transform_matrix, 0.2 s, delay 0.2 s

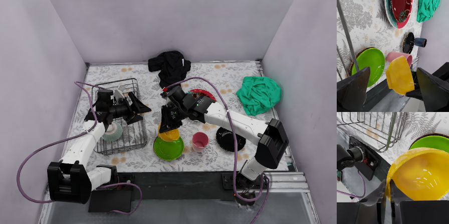R 184 67 196, 9 67 -73, 38 -70 -60, 5. L 270 149 191, 50 -69 -52, 8 -57 82, 75. Camera -181 17 960, 51 2 -86, 0 -100 -3
right matrix: 0.919 0.384 0.092 0.184 0.226 -0.703 0.674 0.067 0.323 -0.599 -0.733 0.196; gripper: 0.005
left matrix: 0.861 0.078 0.502 0.270 0.453 -0.566 -0.689 0.149 0.231 0.821 -0.523 0.191; gripper: 0.075

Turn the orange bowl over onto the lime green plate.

right matrix: 0.804 0.581 0.124 0.163 0.491 -0.768 0.412 0.067 0.335 -0.270 -0.903 0.155; gripper: 0.000
left matrix: 0.856 0.188 0.481 0.263 0.425 -0.786 -0.449 0.207 0.294 0.589 -0.753 0.172; gripper: 0.069
